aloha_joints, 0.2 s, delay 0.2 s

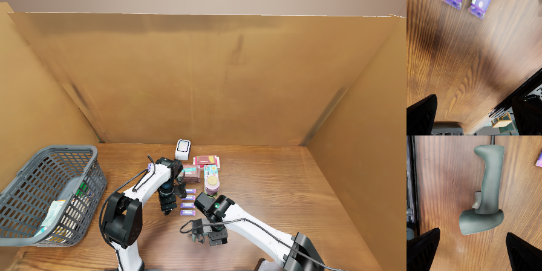R joints 48 83 62 -70 -1 -52, 157 -71 128, 0 0 -100, 99 15 0, 76. L joints -20 107 86 -85 -5 45, 266 162 130, -23 18 -96, -89 -45 13, 80. Camera -45 -14 913, 71 0 -71, 1 -100 1
[-0.343, 1.876, 1.497, -1.483, -0.081, 0.777, 0.81, 0.846, 1.450, 1.076, -1.228, -0.010, -0.905, 0.76]

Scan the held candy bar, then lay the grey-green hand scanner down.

done
